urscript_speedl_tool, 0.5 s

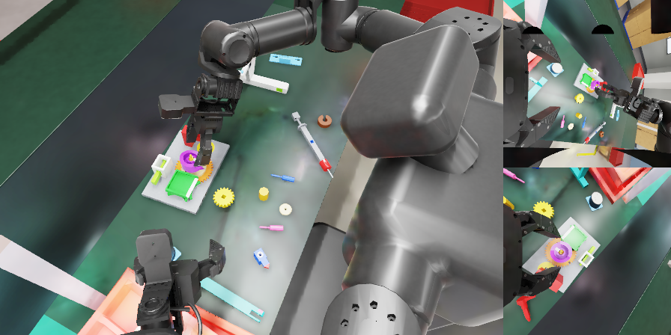R -158 799 536, -32 94 -11, -33 0 94, 79. L -139 695 239, -8 71 70, 99 0 12, 108. Camera 886, 0 85 52, 100 0 0

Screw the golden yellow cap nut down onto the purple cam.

speedl(in_tool([-0.039, -0.049, -0.042, 0.09, -0.09, -0.51]), a=5) # right
rq_move(135) # right
speedl(in_tool([0.000, 0.000, 0.000, 0.00, 0.00, 0.00]), a=5) # left
rq_move(1) # left
